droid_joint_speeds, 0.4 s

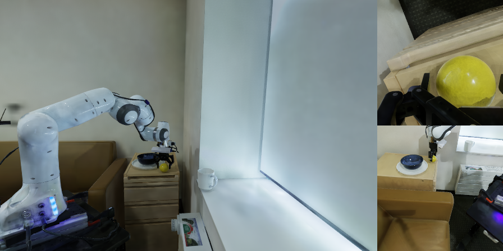R joints -11 65 26 -71 -31 129 -6, 737 88 219, 0 0 -100, -43 90 0, 88. Camera -205 -846 709, 79 60 -13, 60 -80 1

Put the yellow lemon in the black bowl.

[0.00, 0.00, 0.00, 0.00, 0.00, 0.00, 0.01, 0.49]
